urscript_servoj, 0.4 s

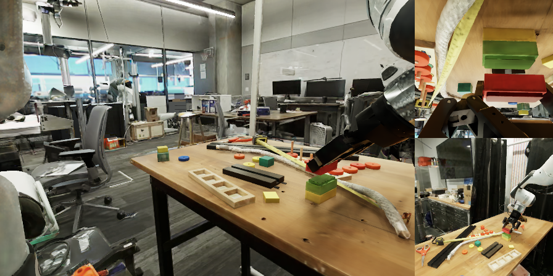R joints -28 22 -3 -111 44 104 -137, 533 -125 75, 8 71 -70, -99 11 0, 64. Camera 64 -313 227, 64 74 -20, 76 -65 -3
servoj([-0.4830, 0.3835, -0.0482, -1.9456, 0.7634, 1.8234, -2.3868])
rq_move(58)

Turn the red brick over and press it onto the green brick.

servoj([-0.4798, 0.4148, -0.0446, -1.9373, 0.7585, 1.8468, -2.4010])
rq_move(184)
